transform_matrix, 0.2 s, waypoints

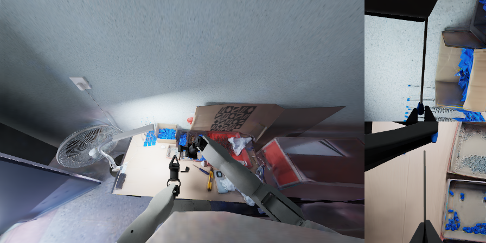R 436 26 198, -9 42 -90, 100 3 -8, 1. L 431 111 190, 100 -1 -4, -4 -3 -100, 6. Base. Camera 162 59 984, 60 0 -80, 0 -100 0
right matrix: 0.006 0.996 -0.087 0.436 0.908 0.031 0.419 0.026 0.420 -0.081 -0.904 0.198; gripper: 0.001
left matrix: -0.006 -0.040 0.999 0.431 -0.999 -0.033 -0.007 0.111 0.033 -0.999 -0.040 0.190; gripper: 0.006
base: 0.000 0.000 0.000

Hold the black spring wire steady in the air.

right matrix: 0.000 0.997 -0.080 0.439 0.907 0.034 0.420 0.027 0.421 -0.073 -0.904 0.201; gripper: 0.000
left matrix: -0.006 -0.040 0.999 0.430 -0.999 -0.033 -0.007 0.111 0.033 -0.999 -0.040 0.189; gripper: 0.000
